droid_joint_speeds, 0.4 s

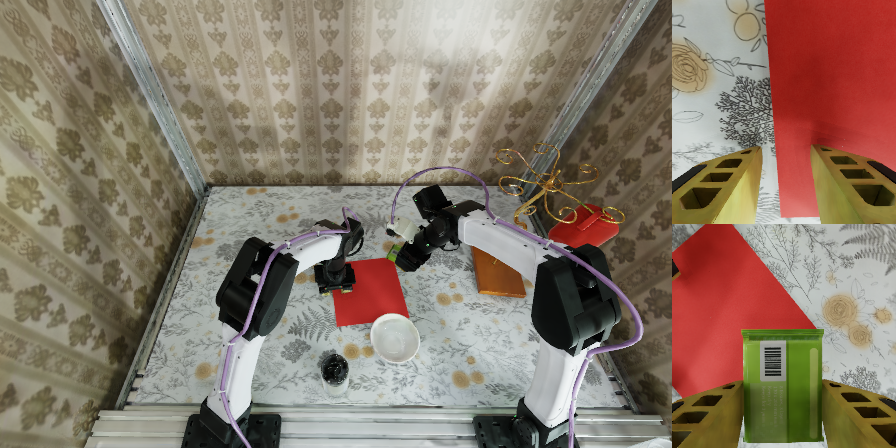R joints 23 113 87 -45 -14 -33, 396 -93 98, 19 34 -92, 85 -52 -1, 47. L joints -32 123 88 -56 1 -39, 333 93 16, -3 -1 -100, 13 -99 1, 32. Camera -70 77 811, 63 2 -78, 1 -100 -1

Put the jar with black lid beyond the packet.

[0.00, 0.00, 0.00, 0.00, 0.00, 0.00, 0.60, -0.12, -0.47, -0.16, -0.17, -0.06, 0.15, 0.65]
